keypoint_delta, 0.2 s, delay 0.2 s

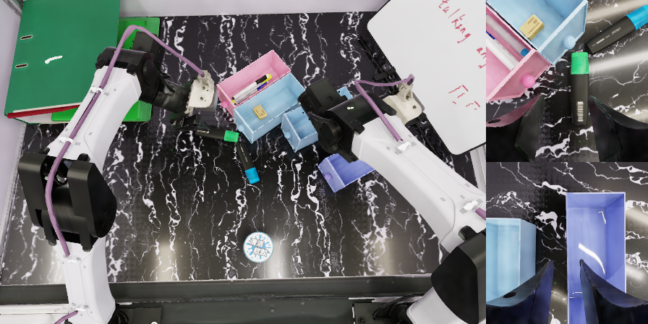R 251 655 242, 65 67 35, 47 1 -88, 27. L -84 688 304, 80 59 -9, -17 9 -98, 49. Camera 762, -1 96 27, 100 1 0

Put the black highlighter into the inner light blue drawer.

L500516493500491482502502491
